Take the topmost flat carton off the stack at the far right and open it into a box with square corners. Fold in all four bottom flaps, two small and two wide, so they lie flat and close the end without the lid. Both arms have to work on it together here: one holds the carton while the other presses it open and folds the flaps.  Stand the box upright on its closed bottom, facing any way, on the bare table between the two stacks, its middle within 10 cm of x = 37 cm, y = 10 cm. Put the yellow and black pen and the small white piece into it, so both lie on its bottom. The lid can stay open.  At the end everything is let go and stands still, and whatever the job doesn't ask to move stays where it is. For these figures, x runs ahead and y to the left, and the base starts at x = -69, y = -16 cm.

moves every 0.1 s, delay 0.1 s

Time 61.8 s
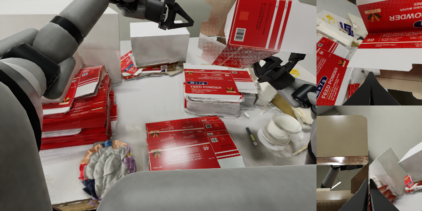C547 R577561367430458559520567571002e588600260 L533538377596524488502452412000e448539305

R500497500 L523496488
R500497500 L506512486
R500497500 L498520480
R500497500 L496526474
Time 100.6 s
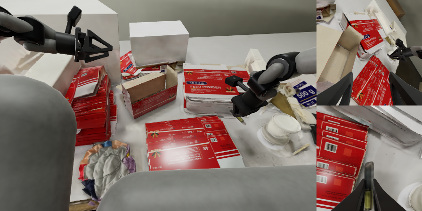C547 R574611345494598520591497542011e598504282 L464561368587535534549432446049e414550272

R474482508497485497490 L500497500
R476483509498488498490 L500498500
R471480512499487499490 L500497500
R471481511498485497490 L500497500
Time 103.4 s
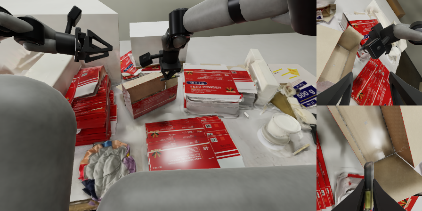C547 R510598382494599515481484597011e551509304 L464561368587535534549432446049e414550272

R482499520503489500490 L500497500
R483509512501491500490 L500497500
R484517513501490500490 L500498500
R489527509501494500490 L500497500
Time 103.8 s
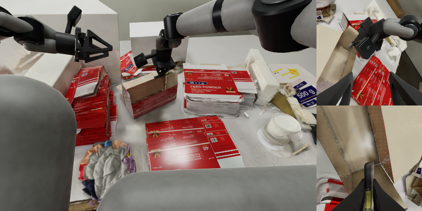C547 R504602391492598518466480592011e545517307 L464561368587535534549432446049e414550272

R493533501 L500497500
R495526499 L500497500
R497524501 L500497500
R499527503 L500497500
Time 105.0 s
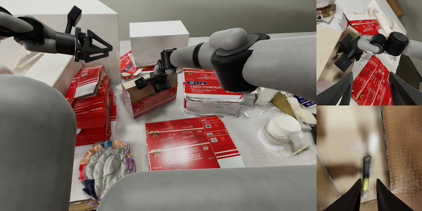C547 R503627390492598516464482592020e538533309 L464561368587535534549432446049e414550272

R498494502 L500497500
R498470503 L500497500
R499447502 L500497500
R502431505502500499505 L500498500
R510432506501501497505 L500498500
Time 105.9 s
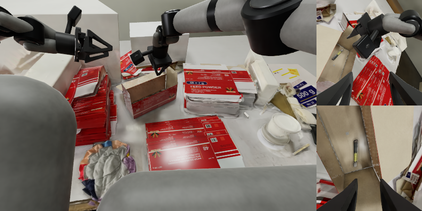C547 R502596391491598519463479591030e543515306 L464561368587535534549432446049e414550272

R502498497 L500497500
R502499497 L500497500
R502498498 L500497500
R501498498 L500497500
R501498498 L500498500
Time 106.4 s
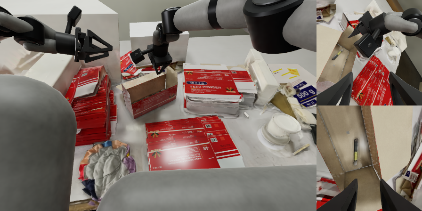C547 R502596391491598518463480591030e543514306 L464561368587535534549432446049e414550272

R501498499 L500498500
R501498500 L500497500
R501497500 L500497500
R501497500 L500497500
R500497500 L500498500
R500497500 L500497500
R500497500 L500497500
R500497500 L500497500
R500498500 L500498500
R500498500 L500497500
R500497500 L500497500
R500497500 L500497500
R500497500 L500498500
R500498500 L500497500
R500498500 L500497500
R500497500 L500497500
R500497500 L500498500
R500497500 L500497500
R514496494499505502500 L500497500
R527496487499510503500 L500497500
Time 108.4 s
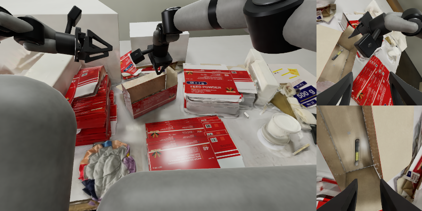C547 R503597388490598515466483592030e546513306 L464561368587535534549432446049e414550272

R539493488500512503500 L500498500
R528489497501508502500 L500497500
R526490496501508502500 L500497500
R527493490501510504500 L500497500
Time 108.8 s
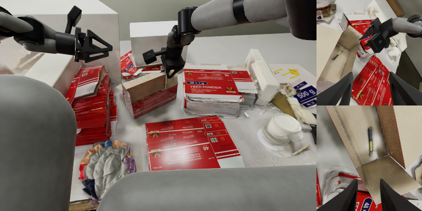C547 R515596384489598514479483596030e555508304 L464561368587535534549432446049e414550272

R533493486500512504500 L500497500
R529492495501509502500 L500498500
R527491495501508502500 L500498500
R527493489500510503500 L500497500
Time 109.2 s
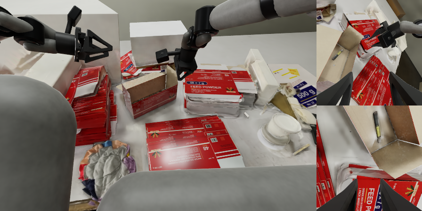C547 R526596380486598515493484599030e564503301 L464561368587535534549432446049e414550272

R532494485499512504500 L500497500
R528493494501509502500 L500498500
R527492494501508502500 L500498500
R527493489501510503500 L500497500
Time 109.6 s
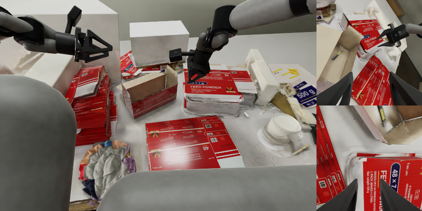C547 R536595375483597514507487599030e572500297 L464561368587535534549432446049e414550272

R533494486500512504500 L500497500
R528493494501509502500 L500497500
R526493494501509502500 L500497500
R526493490500510503500 L500497500
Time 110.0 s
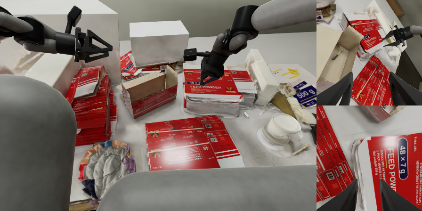C547 R547594371480597516521488597030e579498292 L464561368587535534549432446049e414550272

R533495488500512504500 L500497500
R541494491501515503500 L500498500
R538495490500515503500 L500498500
R530495492500512503500 L500497500
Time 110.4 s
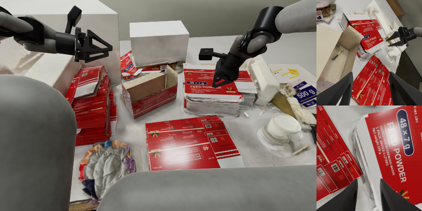C547 R560594366478596517539492592030e586497287 L464561368587535534549432446049e414550272

R531496493501513503500 L500497500
R534497493501515503500 L500497500
R529498494501512502500 L500498500
R530499497501514502500 L500497500
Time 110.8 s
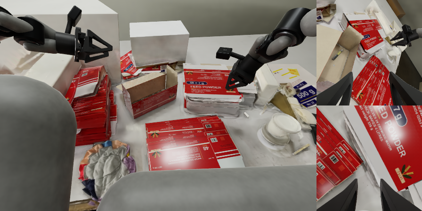C547 R572593364477595522555495583030e592497282 L464561368587535534549432446049e414550272

R533501497501517503500 L500497500
R524500498501512502500 L500497500
R529501499502513502500 L500498500
R533501501502517502500 L500497500
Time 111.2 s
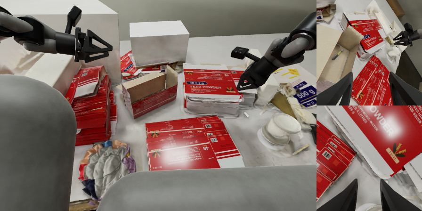C547 R580594363476594526568497574030e596498279 L464561368587535534549432446049e414550272

R538506500501519503500 L500497500
R539509499502519502500 L500497500
R529518499502513502500 L500498500
R521527500501508501500 L500497500
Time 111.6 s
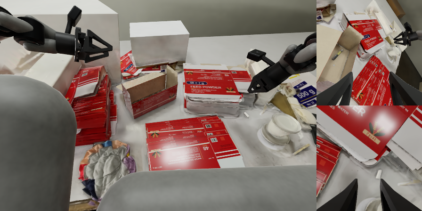C547 R593598363479592532583500556030e599501278 L464561368587535534549432446049e414550272

R513522501501505500500 L500497500
R508522501 L500497500
R506522503 L500498500
R508523503 L500498500
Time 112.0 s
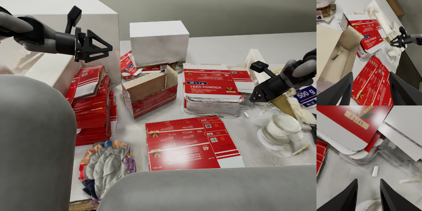C547 R599609362480592533586501550030e601507280 L464561368587535534549432446049e414550272

R504520501 L500497500
R503513503 L500497500
R503509504 L500497500
R504507505 L500497500
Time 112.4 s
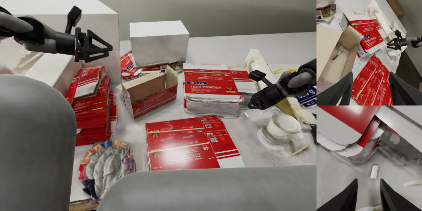C547 R600618361480592533587502549030e602511283 L464561368587535534549432446049e414550272

R503505504 L500497500
R503503505 L500497500
R503503505 L500498500
R502503505 L500497500
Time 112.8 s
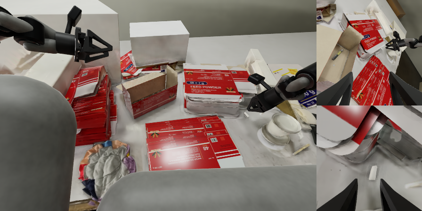C547 R601622361480592533587502549030e602514285 L464561368587535534549432446049e414550272

R502504504 L500497500
R502501505 L500497500
R502498505 L500497500
R502495506 L500498500
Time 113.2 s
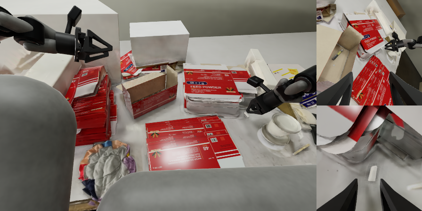C547 R601624360479592532587502549030e602515285 L464561368587535534549432446049e414550272

R501495506 L500498500
R501495506 L500497500
R501496504 L500497500
R501497502 L500498500
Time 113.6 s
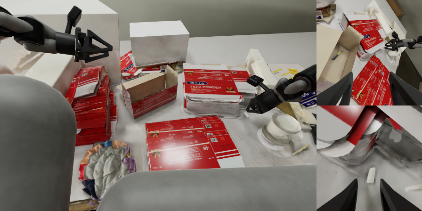C547 R601623362480592534587500550030e602515286 L464561368587535534549432446049e414550272

R501497500 L500497500
R500498500 L500497500
R500497500 L500497500
R500497500 L500498500
R500497500 L500497500
R500497500 L500497500
R500497500 L500498500
R500497500 L500497500
R500497500 L500497500
R500497500 L500498500
R499497500 L500498500
R500497500 L500497500
R500497500 L500497500
R500497500 L500497500
R500497500 L500497500
R500497500 L500497500
R499498500 L500498500
R500498500 L500498500
R500497500 L500497500
R499505501 L500497500
R500512503 L500497500
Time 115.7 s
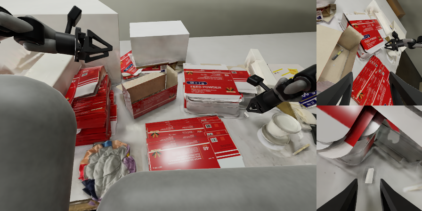C547 R602624362480592534587500550030e601516286 L464561368587535534549432446049e414550272

R500515502 L500497500
R499513500 L500497500
R500508502 L500498500
R500506502 L500498500
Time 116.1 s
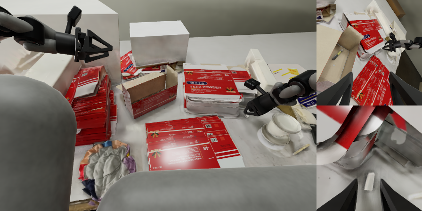C547 R601629363480592534587500550030e601519288 L464561368587535534549432446049e414550272

R501505501 L500497500
R500506499 L500497500
R500504500 L500497500
R500503500 L500498500
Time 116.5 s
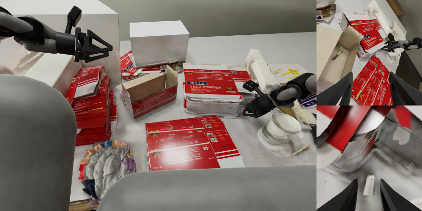C547 R601632363480592534587500550030e601521289 L464561368587535534549432446049e414550272

R501503501 L500497500
R501502500500500500470 L500497500
R501500500500500500470 L500497500
R501498500500500500484 L500498500
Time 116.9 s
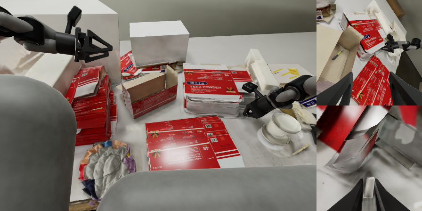C547 R601633363480592534587500550013e600522290 L464561368587535534549432446049e414550272

R501498500500500500491 L500498500
R501498500500500500491 L500497500
R500498500500500500491 L500497500
R500498500 L500497500
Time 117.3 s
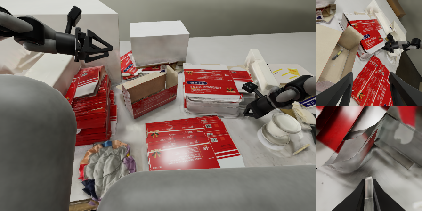C547 R602633363480592534587500550010e601520289 L464561368587535534549432446049e414550272

R500498500 L500497500
R500498500 L500497500
R499498500 L500497500
R499498499 L500498500
R499498499 L500498500
R499497500 L500497500
R500497500 L500497500
R499498499 L500497500
R500497500 L500498500
R500497500 L500497500
R500497500 L500497500
R500497500 L500497500
R500497500 L500498500
R500498500 L500498500
R500497500 L500497500
R500497500 L500497500
R500498500 L500497500
R500498500 L500497500
R500497500 L500497500
R500497500 L500498500
R500498500 L500498500
R500497500 L500497500
R500497500 L500497500
R500497500 L500498500
R500474500 L500497500
R500450500 L500497500
R501434503 L500497500
R505432503 L500497500
R497444498499498499491 L500498500
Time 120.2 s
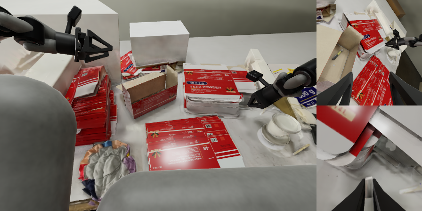C547 R601616364481592535586499551010e601512285 L464561368587535534549432446049e414550272

R490453499498495499491 L500497500
R479467500498490498491 L500497500
R471477501498485496491 L500497500
R463488500496483496491 L500498500
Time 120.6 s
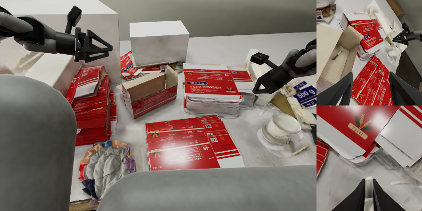C547 R596600365481593532581497558010e599503280 L464561368587535534549432446049e414550272

R462492500496482495491 L500498500
R475494499497488497491 L500497500
R475495499497488497491 L500497500
R472494499497485495491 L500497500
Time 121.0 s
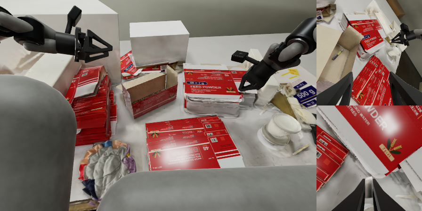C547 R582598365480595524565495576010e593500283 L464561368587535534549432446049e414550272

R476494499497489496491 L500498500
R472493500497488497491 L500497500
R470494500497485496491e490495508 L500497500
R477493500498489497491e493496505 L500497500
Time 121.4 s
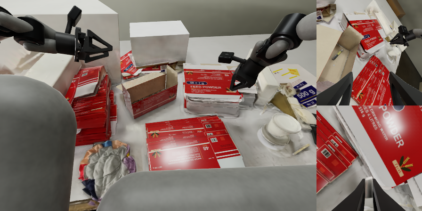C547 R572597365483597517549494587010e589499286 L464561368587535534549432446049e414550272

R472493500497488497491 L500498500
R470494500497485495491 L500498500
R476493502498489496491 L500497500
R474494503499490497491 L500497500
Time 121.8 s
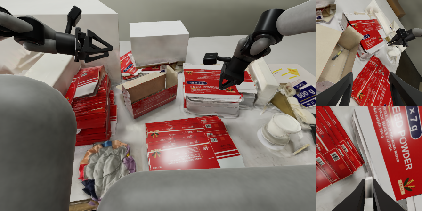C547 R560597365485598511533495594010e584498289 L464561368587535534549432446049e414550272

R470494505499488497491 L500497500
R473493506500489497491 L500497500
R469493508500489498491 L500497500
R469494509501489498491 L500497500
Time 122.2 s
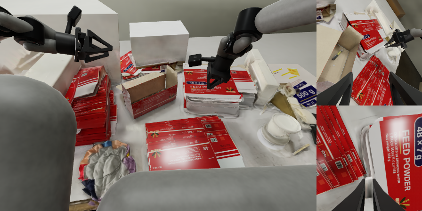C547 R550597366488599508518494598010e577498293 L464561368587535534549432446049e414550272

R470495509501490498491 L500498500
R466497508501490498491 L500498500
R466497510501490498491 L500497500
R465498510501489499491 L500497500
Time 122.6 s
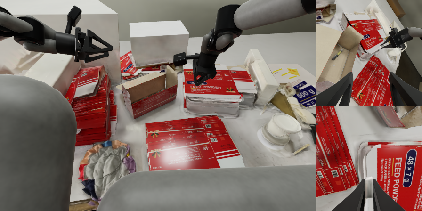C547 R537595371491599510504491599010e570499296 L464561368587535534549432446049e414550272

R464501509501490499491 L500497500
R465501510502491499491 L500497500
R464501511502491499491 L500498500
R476500506501494499491 L500498500
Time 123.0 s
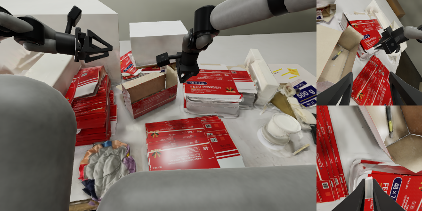C547 R522596375491599512491487599010e562502300 L464561368587535534549432446049e414550272

R476500506501494499491 L500497500
R471500509502493499491 L500497500
R465500512502491499491 L500497500
R473501504500493500491 L500498500
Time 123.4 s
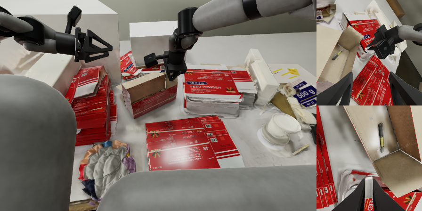C547 R511597378492599515481484597010e555505302 L464561368587535534549432446049e414550272

R475501505501494499491 L500497500
R473500510502493499491 L500497500
R465500512502491499491 L500497500
R472501503500493500491 L500498500
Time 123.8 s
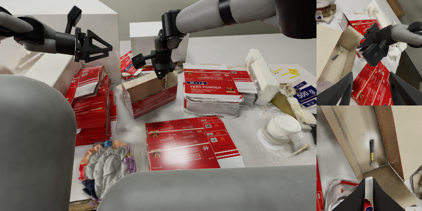C547 R501598382492598517471481594010e547510304 L464561368587535534549432446049e414550272

R478511502500495499491 L500498500
R480519506501495499491 L500497500
R485515504500496500491 L500497500
R489521496499497501491 L500497500
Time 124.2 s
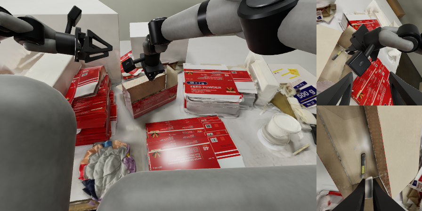C547 R493604383492598518465480592010e540516306 L464561368587535534549432446049e414550272

R498528499 L500498500
R502528501 L500497500
R502531500 L500497500
R500532500 L500497500
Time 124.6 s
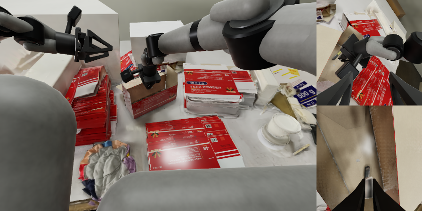C547 R492613383491598517465481592010e538523307 L464561368587535534549432446049e414550272

R500528499 L500498500
R501521498 L500498500
R501515500 L500497500
R501508501500500500514 L500497500
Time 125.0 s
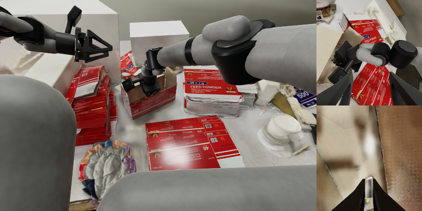C547 R492625383491598517465481592010e536530308 L464561368587535534549432446049e414550272

R502502501500500499510 L500497500
R501498501500500499508 L500497500
R502497501 L500497500
R503498501 L500498500
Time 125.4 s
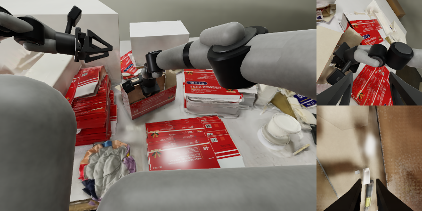C547 R491626383491598517465481592019e535532308 L464561368587535534549432446049e414550272

R503498501 L500498500
R502474501 L500497500
R502451501 L500497500
R505434505501500500511 L500498500
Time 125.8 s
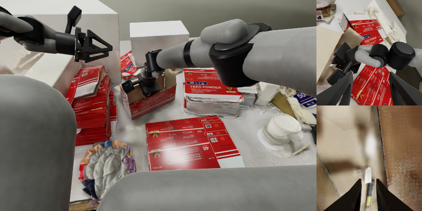C547 R491620382491598516463482591019e537527307 L464561368587535534549432446049e414550272

R511433510502501500511 L500498500
R517442511500501500530 L500497500
R517447511500501500525 L500497500
R509468505500501501514 L500497500
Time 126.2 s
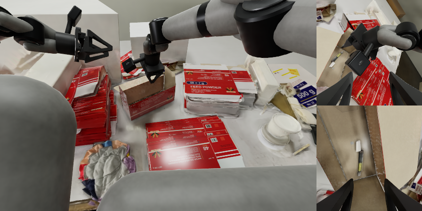C547 R497598387493598518464481591053e541515305 L464561368587535534549432446049e414550272

R501486500 L500497500
R496496497 L500497500
R494499495 L500498500
R495498496 L500498500
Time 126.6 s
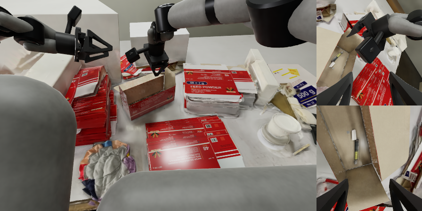C547 R499594388493598519465479591054e542511305 L464561368587535534549432446049e414550272

R495498496 L500497500
R496497498 L500497500
R497497498 L500497500
R499497499 L500497500
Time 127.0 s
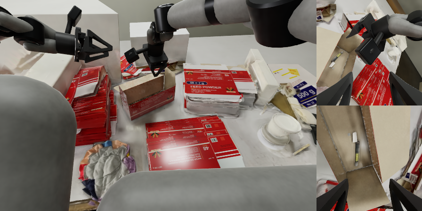C547 R498594387492598519465480591054e542511305 L464561368587535534549432446049e414550272

R499497499 L500497500
R500497500 L500498500
R500497500 L500498500
R500497500 L500497500
